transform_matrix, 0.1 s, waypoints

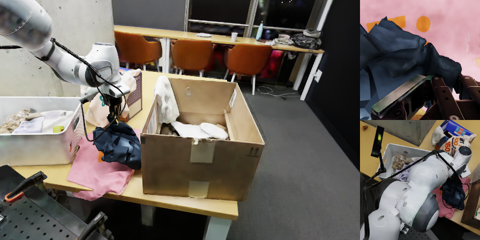R 702 187 100, 3 -2 -100, 81 58 1, 19. Camera 178 -442 627, 73 43 -53, 54 -84 6
matrix: -0.579 0.814 0.032 0.702 0.814 0.580 -0.020 0.187 -0.034 0.015 -0.999 0.100; gripper: 0.019

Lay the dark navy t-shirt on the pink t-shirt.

matrix: -0.558 0.830 0.013 0.709 0.830 0.558 0.008 0.191 -0.001 0.015 -1.000 0.091; gripper: 0.050
